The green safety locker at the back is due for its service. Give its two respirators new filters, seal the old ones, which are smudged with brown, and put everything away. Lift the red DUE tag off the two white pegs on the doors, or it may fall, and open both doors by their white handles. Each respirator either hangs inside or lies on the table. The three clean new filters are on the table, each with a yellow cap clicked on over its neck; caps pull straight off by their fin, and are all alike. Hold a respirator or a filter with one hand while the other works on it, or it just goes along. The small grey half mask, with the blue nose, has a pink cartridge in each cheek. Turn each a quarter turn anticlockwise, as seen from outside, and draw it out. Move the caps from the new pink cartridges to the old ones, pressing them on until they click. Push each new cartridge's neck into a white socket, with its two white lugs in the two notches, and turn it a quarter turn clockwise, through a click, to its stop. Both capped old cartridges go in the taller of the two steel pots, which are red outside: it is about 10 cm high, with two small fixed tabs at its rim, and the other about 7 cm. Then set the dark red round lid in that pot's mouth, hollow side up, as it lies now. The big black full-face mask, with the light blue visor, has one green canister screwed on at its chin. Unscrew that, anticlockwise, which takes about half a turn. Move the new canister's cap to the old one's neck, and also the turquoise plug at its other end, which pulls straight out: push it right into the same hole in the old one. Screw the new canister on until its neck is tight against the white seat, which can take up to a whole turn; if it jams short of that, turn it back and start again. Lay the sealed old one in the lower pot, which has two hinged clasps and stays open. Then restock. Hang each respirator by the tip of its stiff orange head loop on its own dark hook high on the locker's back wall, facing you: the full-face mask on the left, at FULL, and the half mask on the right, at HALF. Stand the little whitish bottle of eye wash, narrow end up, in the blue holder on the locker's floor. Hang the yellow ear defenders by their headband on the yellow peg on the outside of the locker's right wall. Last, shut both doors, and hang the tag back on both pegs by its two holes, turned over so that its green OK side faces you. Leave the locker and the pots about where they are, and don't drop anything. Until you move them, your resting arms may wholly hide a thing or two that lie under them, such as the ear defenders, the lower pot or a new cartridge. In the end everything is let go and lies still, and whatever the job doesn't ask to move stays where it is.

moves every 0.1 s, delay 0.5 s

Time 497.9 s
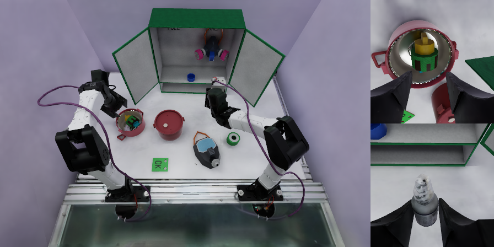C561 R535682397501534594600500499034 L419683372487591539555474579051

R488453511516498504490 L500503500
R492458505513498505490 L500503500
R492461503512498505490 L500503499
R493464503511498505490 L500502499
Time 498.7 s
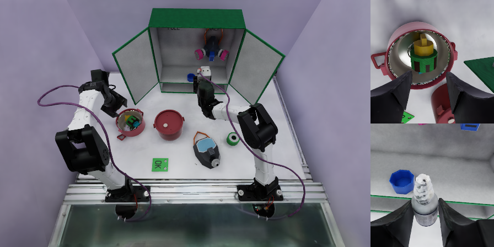C561 R522676419497508600600494504034 L419683373487591540555474579051

R498489498
R500493498
R501494499
R501494499
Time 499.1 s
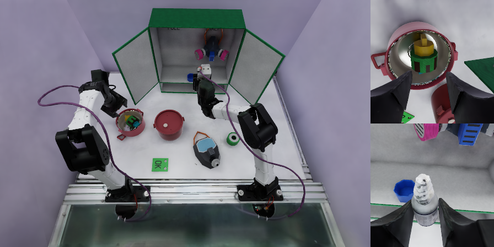C561 R521671420496503600600496504034 L419683373487591539555474579051

R501494499
R501495499
R501497499
hold
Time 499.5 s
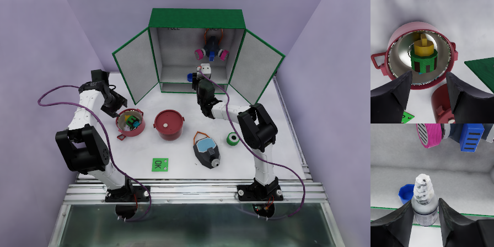C561 R520669420495499600600498505034 L419683373487591539555474579051

R500504500
R500505500
R500505500
R500504500
R500504500
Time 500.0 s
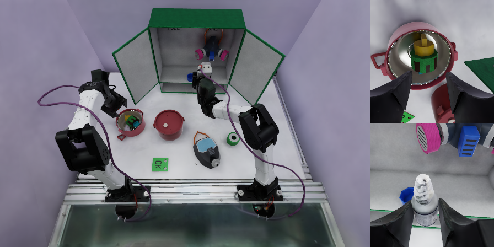C561 R520666419495498600600499505034 L419683373487591539555474579051

R500503500
R500503500
R500502501
R497502502
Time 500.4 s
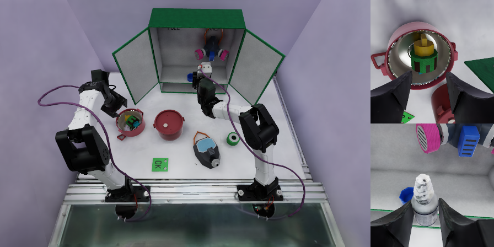C561 R520666419495498600600498505034 L419683373487591539555474579051

R493502504
R488502510
R484506515
R481515519499500499490
R480525521497500497490
R481530522495501496490
R482527522495501496490
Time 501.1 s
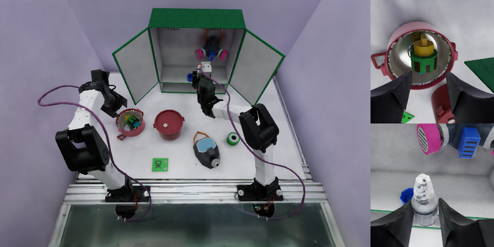C561 R520664420495498600600499505034 L419683373487591539555474579051

R487524521496501497490
R493523520496502497490
R498525515496502497490
R501528513496502496490
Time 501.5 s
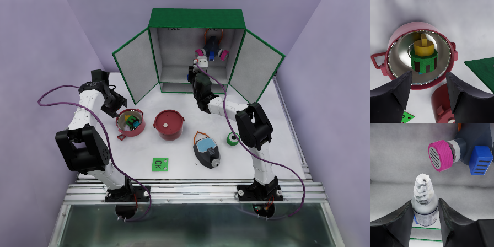C561 R514661425494494600600501506034 L419683373487591539555474579051

R504529512496502496490
R504527511496502497490
R505527511497502497490
R505528509497502497490
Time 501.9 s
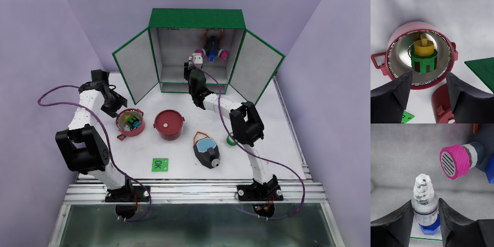C561 R509661431494494600600501506034 L419683373487591539555474579051

R505527508497501497490
R505527508497501497490
R505526508498501498490
R505525508498501498490
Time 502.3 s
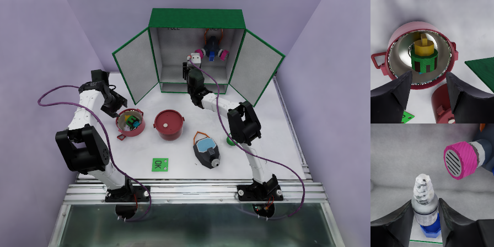C561 R508663433494495600600501506034 L419683373487591539555474579051

R505525508
R505522508
R506519507
R506517507
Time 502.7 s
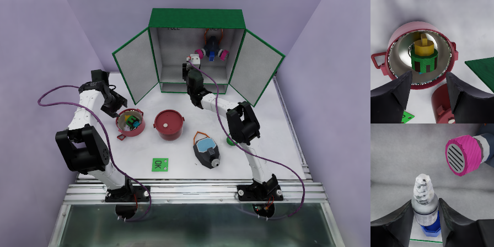C561 R507666433494496600600500506034 L419683373487591539555474579051

R506516507
R506516507
R506516507
R506515506
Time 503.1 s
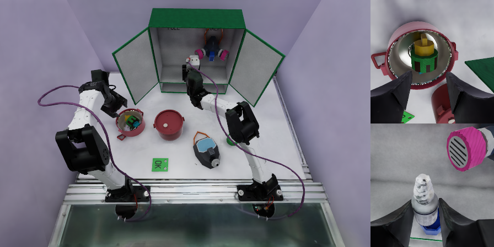C561 R507668434494497600600499506034 L419683373487591539555474579051

R505510505
R502502502
R500496500
R498495499
R498496499
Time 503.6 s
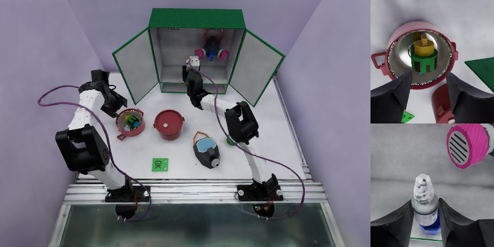C561 R508671434494498600600499506034 L419683373487591539555474579051

R498497499
R498498499
R499498499
R500498499
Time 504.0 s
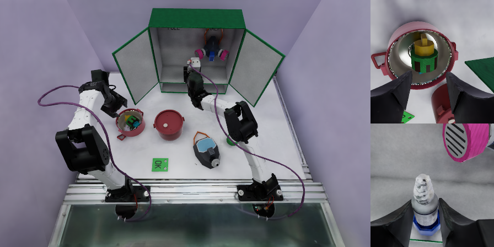C561 R509673436495498600600498505034 L419683373487591539555474579051

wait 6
R501499500
R502501499
R502502499
R502504499
R502505499
R501508499
R501510498
R501513498
R501516498
R501519498
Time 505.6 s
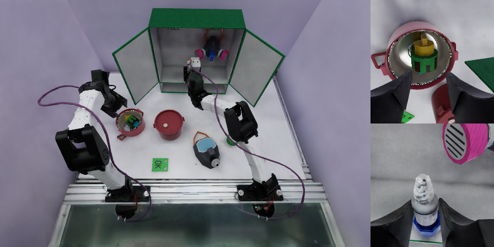C561 R509672436495497600600499505034 L419683373487591539555474579051

R501522498
R501525498498500498490
R501528498497500498490
R501529499497500498490
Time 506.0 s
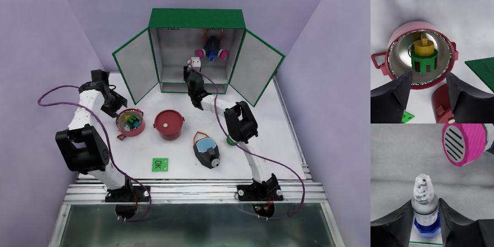C561 R509671436495496600600500505034 L419683373487591539555474579051

R501530499496500498490
R501532499496500497490
R500533499496500497490
R500533499495500497490
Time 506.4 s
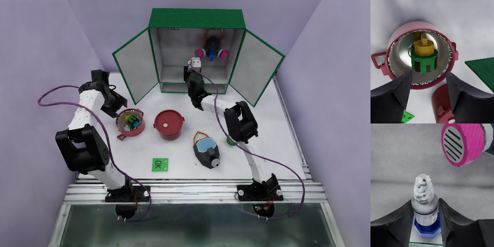C561 R509671436495495600600500505034 L419683373487591539555474579051

R501532499495500497490
R501530499495500497490
R501529498495500497490
R501529498495500497490
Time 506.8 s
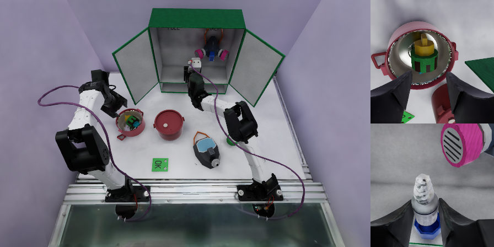C561 R509671436495493600600501505034 L419683373487591539555474579051

R501527498496500497490
R501520499497500498490
R500508500
hold
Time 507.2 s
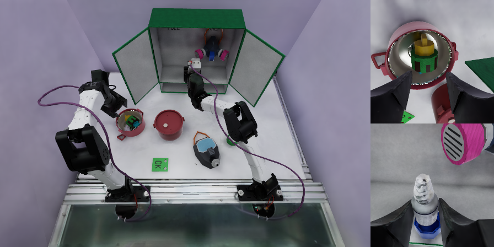C561 R509672436495494600600501505034 L419683373487591539555474579051

hold
hold
R500499500500500500533
R500499500500500500533
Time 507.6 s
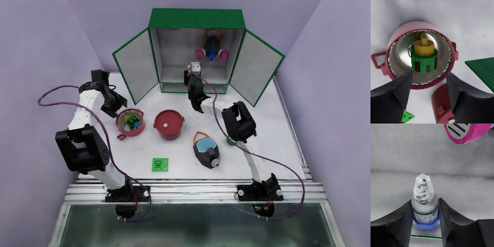C561 R509679435495497600600499505034 L419683373487591539555474579051

R500499500500500500531
hold
hold
hold
hold
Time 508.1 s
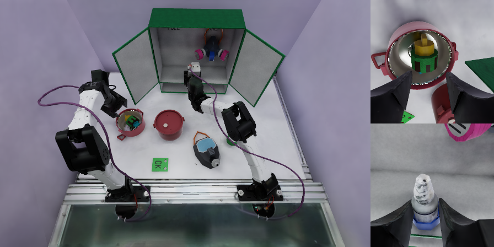C561 R510679435495498600600498505049 L419683373487591539555474579051

R498498495 L506500495499501500500
R497497490 L512500490498503500500
R498496482 L527500478496506500500
R499489474 L539496468496508500500
R498475467503500502500 L549492459495510500500
R497465462504500503500 L553489456495510501500
R499465462504500504500 L554491456494509501505
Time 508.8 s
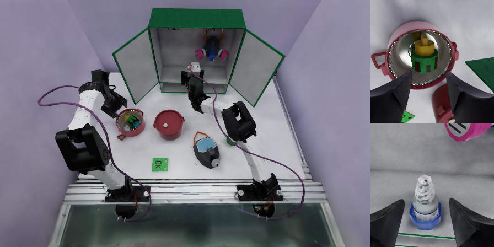C561 R510680435495498600600498505066 L419684372487591538556475579051

R502465464505501504500 L555496455492508501505
R515475470500500505500 L555498455491508500505
R525485474494499505500 L554498456491507500500
R537499475485495504505 L554497458491506501500
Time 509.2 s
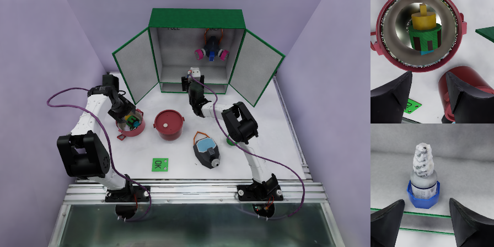C561 R510686428493503600600495507066 L432685363492594534564479574051

R544511476478492504505 L555496460491506501500
R551519471471490501507 L556496463491506501500
R550525464467489499500 L557494468491505501500
R543525450464487495506 L560494473492505501500
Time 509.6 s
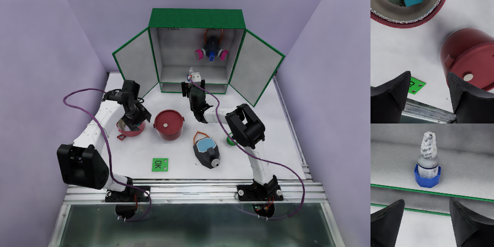C561 R511684417491506599599494510066 L452684351497596529575483564056

R537522440463485492500 L561495474491505501500
R535517432463484488505 L562495474491506501500
R536513428464483485500 L564494475491506500500
R538510423464483482505 L563495476490506500500
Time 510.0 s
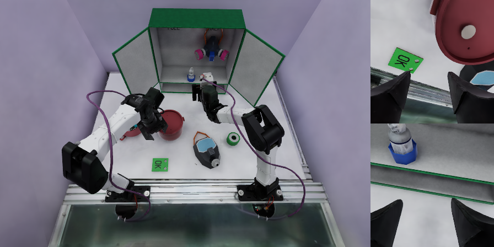C561 R526687411486525596599496516072 L471684338501598520583489554056

R538507420465482480500 L562495477490506500500
R538501420465484481500 L551495481491505500500
R537493422466485482500 L542495483492504501500
R537489422465489484500 L523495487493502501500
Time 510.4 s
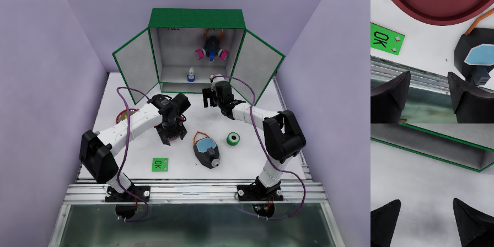C561 R538691397478555581596496529078 L492683330501599513589493544056

R537490420464493484500 L511495490495500502500
R535494422464497485500 L501496492496499502500
R533497426466501486500 L499496494497498502500
R526503442472502489500 L500497495498498501500
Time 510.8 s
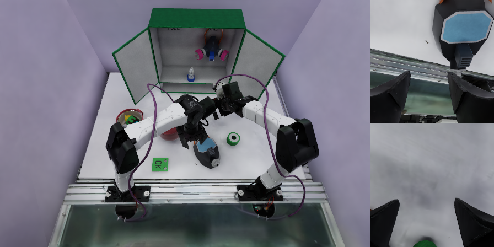C561 R549694376480581554589492545081 L512683325504600506593494535056

R520508457477503491500 L501497496
R513511474484503494500 L501497496
R509513482488502495500 L501497496
R507509487492502497500 L501497496
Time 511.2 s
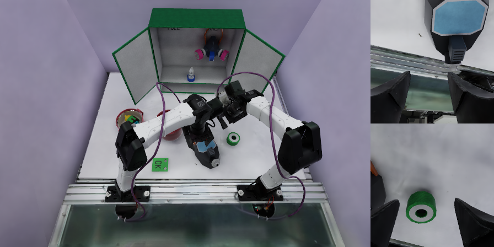C561 R557693357490596525585496553081 L516683323503600503594496534056

R506505489494502497500 L501498497
R506503489494502498500
R506503490494502498500
R506503490494502498500
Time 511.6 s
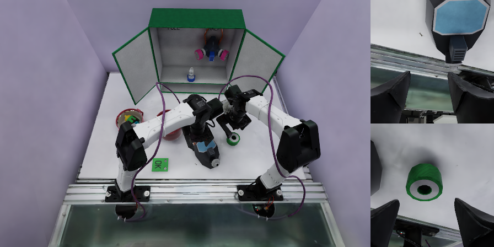C561 R562696346497600507585499553081 L516682323503600503594497534056

R506503490495502498500
R505502491495502498500
R503501492496501499500
R502501494498501499500
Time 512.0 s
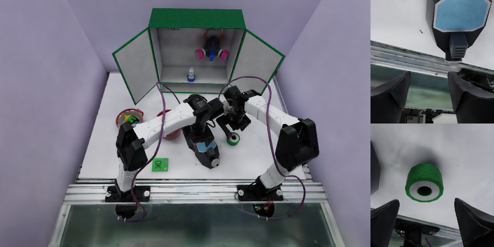C561 R562697346498600505585499553081 L517682322502600502594497535056

R501500497
hold
hold
hold
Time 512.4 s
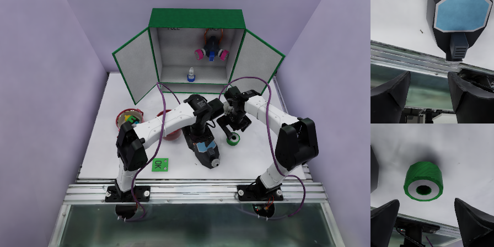C561 R563697345498600503585500552081 L516682322502600501594498535056

hold
hold
hold
R500502500
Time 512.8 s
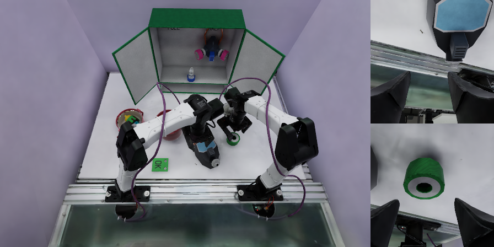C561 R563698343499600500586500552081 L516682322502600501594498535056

R500506498
R500513497500501500500
R499517498
R497513502503501501500
R496513504503500502500
R496512506504500502500
R496513506503500502500
R496512505503500502500
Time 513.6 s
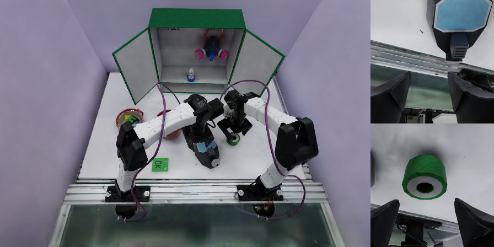C561 R564700341500600498586501551081 L516682322502600501594498535056

R496511506503500502500
R496512505
R496512505
R496510505
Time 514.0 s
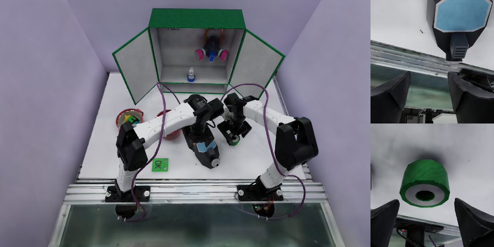C561 R565704340501600498587501550081 L516682322502600501594498535056

R496509505
R496507505
R497506504
R497505503
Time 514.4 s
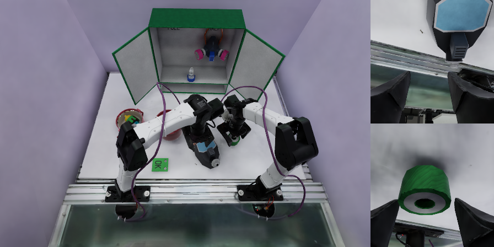C561 R565707340500600499587501550081 L516682322502600501594498535056

R497505502
R497505502
R497504502
R498503502
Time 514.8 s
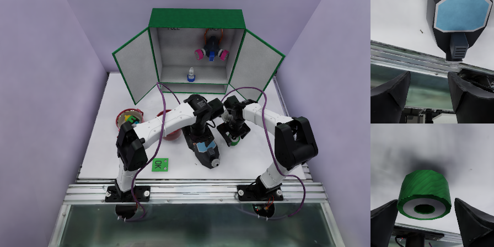C561 R564708340500600500587500550081 L516682322502600501594498535056

hold
hold
hold
hold
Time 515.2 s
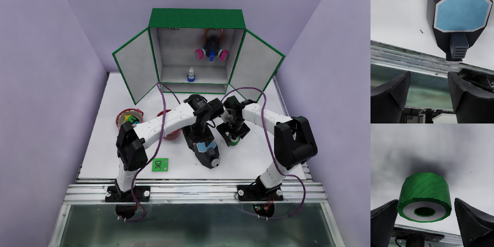C561 R564709341499600500587501550081 L516682322502600501594498535056

hold
R500499499500500499460
R500499500500500500460
R500499500500500500460
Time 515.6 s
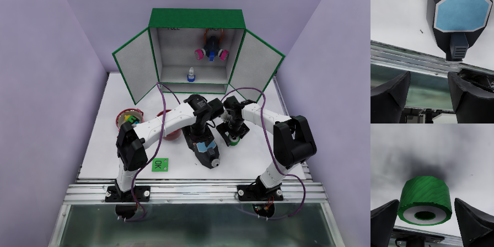C561 R564710341499600500587501550081 L516682322502600501594498535056

R501499500500500500460
R500499500500500500460
R500499499500500500460
hold
hold
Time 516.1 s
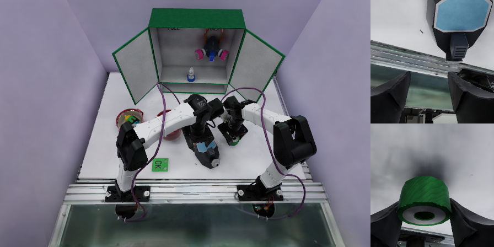C561 R564710341499600500587501550062 L516682322502600501594498535056

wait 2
R500494500
R500488500
R504476498501498500490
R507464495503496501490
R517454489508489504490 L503501500
R526449482513482506490 L505501500
R536453474517474506490 L518505500
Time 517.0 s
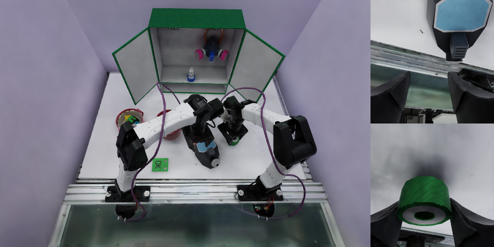C561 R564710341499600500587501550062 L516682322502600501594498535056

R541462464518468504490 L530510499
R537469465518463502490 L539519498
R532471470519461501490 L539525497498500503500
R523471480521460499490 L526524498498499503500
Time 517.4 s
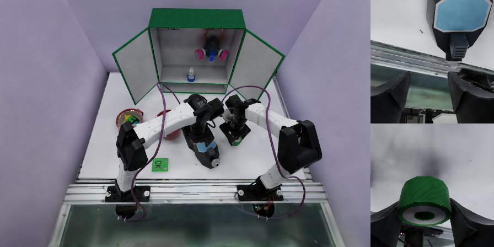C561 R566702339497600503585501553062 L517682322502600502594497535056

R516472484521459497490 L514519499498498502500
R507473489522459495490 L504512499499498502500
R501473494522460494490 L502506499
R494474500523461493490 L501506499
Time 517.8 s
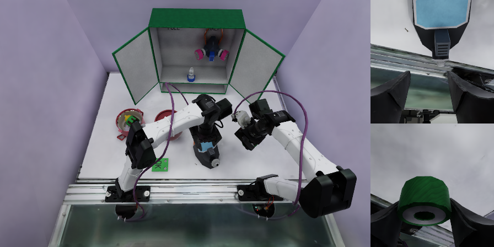C561 R578688329488597523571492570062 L526683323504600503594495534056

R489473506524462492490 L501506499
R480471514527463491490 L501506498
R475467519529464490490 L501506498
R470466524531468489490 L501506498
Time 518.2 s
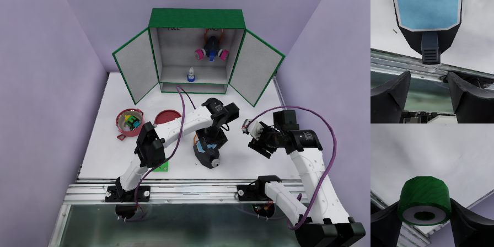C561 R585678323481589541546471584062 L531688323503600502594497534056

R467465529531470489490 L500506499
R473469529528478491490 L500505499
R483471529525486492490 L500503500
R493476525519494494490 L499502500
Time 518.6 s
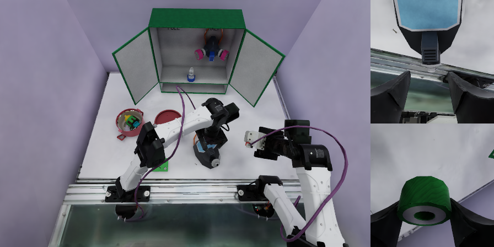C561 R583671323472580553516450585062 L531688323503600502594497534056

R497481519514497496490
R499484515511499497490
R500486513509500498490
R500487512508499498490
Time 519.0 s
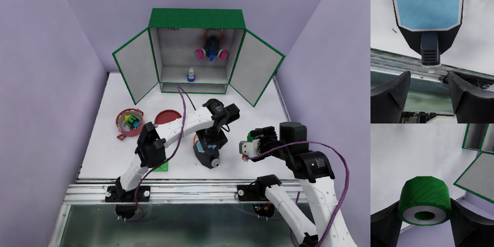C561 R573665326461570559487432572062 L532689322502600501594498535056

R499488511508499498490
R499489510507499499490
R500492507505500499490
R500495504
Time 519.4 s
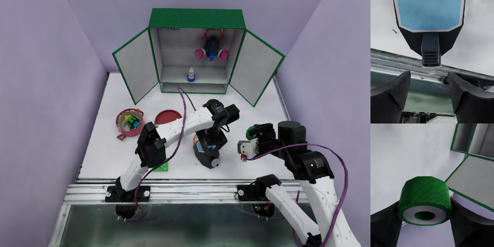C561 R572663329461567563483427566062 L531689322501600501594498535056

R500498502
hold
hold
hold
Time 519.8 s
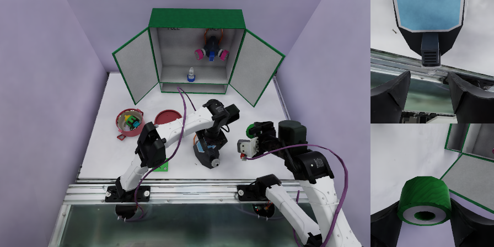C561 R572661331461564566482424562062 L531689322501600501594498535056

hold
L500503501
L500506502501499500500
L500514503502499501500
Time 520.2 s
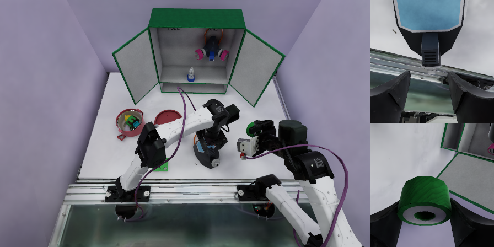C561 R572659332462563568481423561062 L531689322501600501594498535056

L500517505503498500500
L501513506503498499500
L502511507504498499500
L504506509505498498500
L503506509504498498500
L501506508504498499500
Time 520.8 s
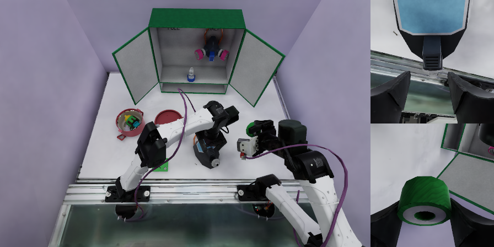C561 R572660332462563568481423561062 L531693322500600500594500535056

L501505507504498499500
L501505507504498499500
L501505507503498499500
L501502507503498498500
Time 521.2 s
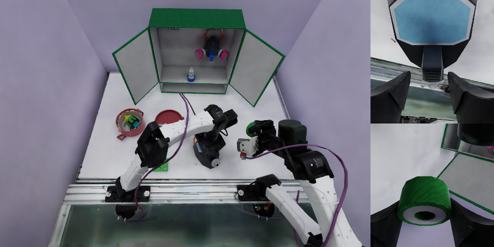C561 R572660332462563568481423561062 L531698322499600500594501535056

L501500506503499499500
L501500505503499499500
L501497505503499499500
L500497506503499499500
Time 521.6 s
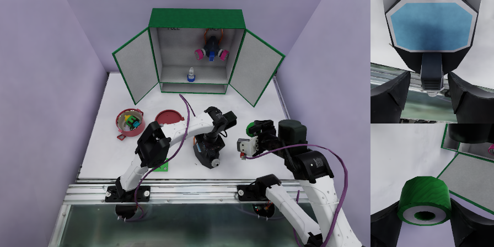C561 R572660332462563568481423561062 L531701322499600501594501535056

L499497505
L499497505
L499496504
L499495505
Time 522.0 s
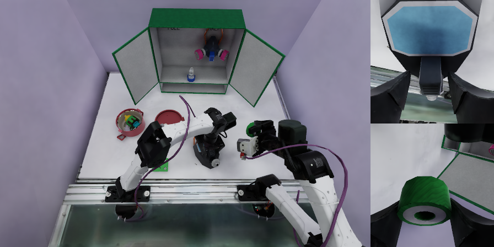C561 R572660332462563567481423561062 L531703322500600501593500535056

L500495504
L500495503
L500495502
L501495501
